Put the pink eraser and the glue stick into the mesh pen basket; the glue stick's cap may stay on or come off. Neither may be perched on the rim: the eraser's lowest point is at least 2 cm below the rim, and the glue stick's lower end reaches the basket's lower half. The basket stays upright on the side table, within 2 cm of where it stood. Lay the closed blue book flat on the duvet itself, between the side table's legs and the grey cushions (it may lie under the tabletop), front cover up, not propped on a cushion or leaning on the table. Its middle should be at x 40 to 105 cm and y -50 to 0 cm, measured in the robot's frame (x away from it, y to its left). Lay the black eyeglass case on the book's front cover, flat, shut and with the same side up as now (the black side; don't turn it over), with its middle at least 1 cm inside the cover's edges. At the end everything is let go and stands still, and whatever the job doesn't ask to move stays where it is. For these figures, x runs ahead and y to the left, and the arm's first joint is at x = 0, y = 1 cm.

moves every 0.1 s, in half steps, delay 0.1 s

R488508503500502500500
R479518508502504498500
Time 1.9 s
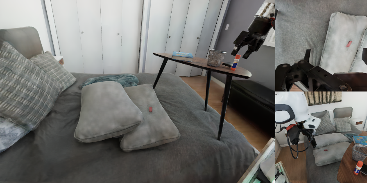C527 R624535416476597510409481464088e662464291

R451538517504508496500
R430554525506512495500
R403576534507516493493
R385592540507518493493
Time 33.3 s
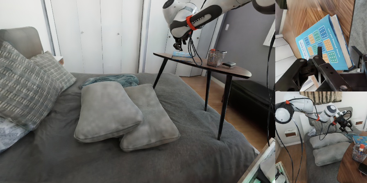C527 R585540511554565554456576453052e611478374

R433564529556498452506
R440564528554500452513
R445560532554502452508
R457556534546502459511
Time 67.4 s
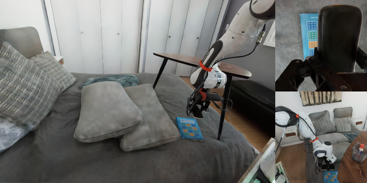C527 R610639448501600498400501509063e619482382

R512638583508500503490
R510616575508500503490
R507596570510500503490
R502566560510498501490
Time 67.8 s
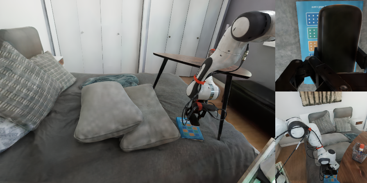C527 R613661455500600497400501510064e620500395

R497544553510498501490
R494518543510498501490
R493498535510498501490
R495486529508498501490
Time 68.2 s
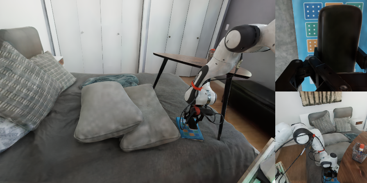C527 R614671459500600498400501510064e620510399

R494480525508498501490
R496480522508498501490
R498480518508498501490
R497482514506500501490
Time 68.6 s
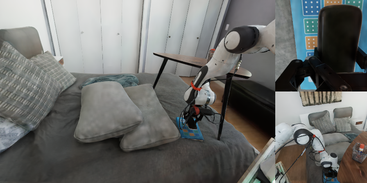C527 R614671461500600499400500509064e620511399

R499484508
R498486502
R498490500
R500492496
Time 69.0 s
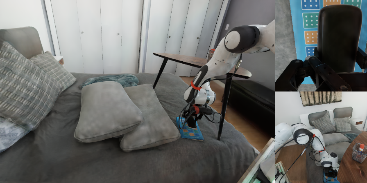C527 R613670463500600502400500509064e620510399

R501496492
R501498492
R501500492
R502500496
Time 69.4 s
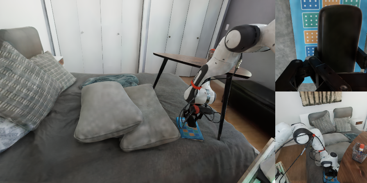C527 R613669463500600502400499509064e620510399

hold
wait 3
R500520500
R498540500
R498552502
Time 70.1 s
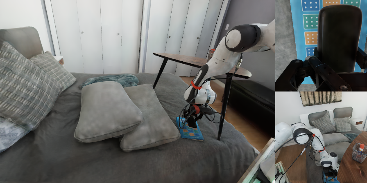C527 R613669462500600501400499509064e620510399

R498560504
R499562510
R497560514
R498546516
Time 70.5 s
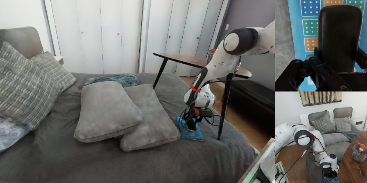C527 R613674460500600501400500509064e620513400

R498536518
R498526518
R498520516
R497518514502498500520
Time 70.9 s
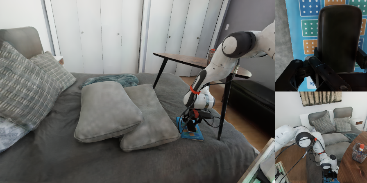C527 R613677461500600501400500509064e620516401

R497518512502498500520
R497518510502500498520
R499516506500500498513
R500512504
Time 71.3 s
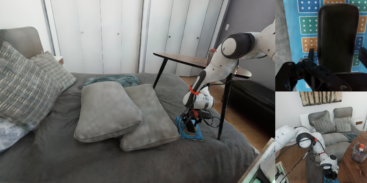C527 R613678462500600502400499509081e620518401

R500506500
hold
R502496498
R502496498
